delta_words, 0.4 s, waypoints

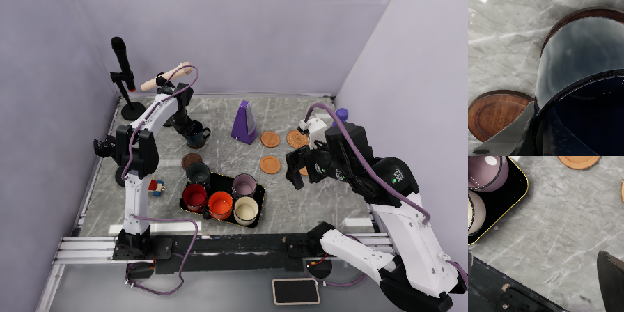R 204 555 297, -37 71 60, 85 0 52, 88. L -193 781 568, -15 97 16, 76 1 65, 7. Camera 858, 2 86 51, 100 -2 0

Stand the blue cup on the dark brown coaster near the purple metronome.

R right 0 tipaway 0 open 1 L left 3 up 1 away 1 tipaway 1 tipleft 1 close 7
